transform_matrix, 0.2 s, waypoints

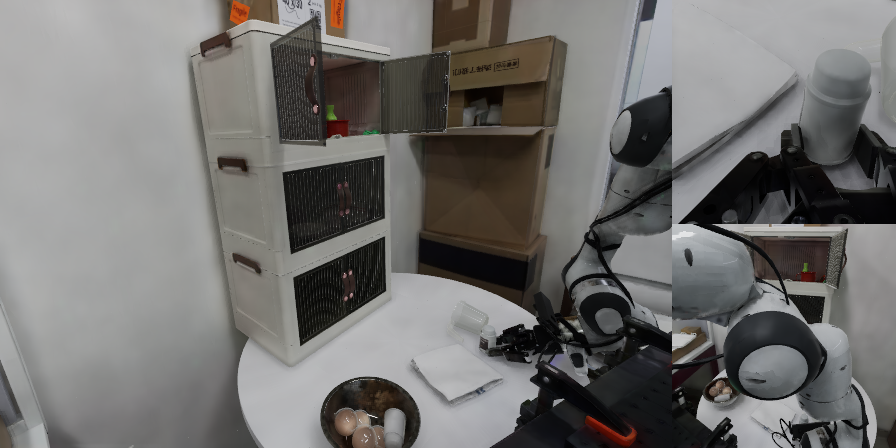R 502 -220 14, 71 57 -42, 63 -78 2, 41. Camera 22 472 612, 86 -43 -29, -46 -88 -5
matrix: 0.316 0.631 0.709 0.502 0.280 -0.776 0.566 -0.220 0.907 0.019 -0.422 0.014; gripper: 0.041

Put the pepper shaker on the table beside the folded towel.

matrix: 0.318 0.643 0.696 0.501 0.289 -0.765 0.575 -0.217 0.903 0.018 -0.429 0.011; gripper: 0.058
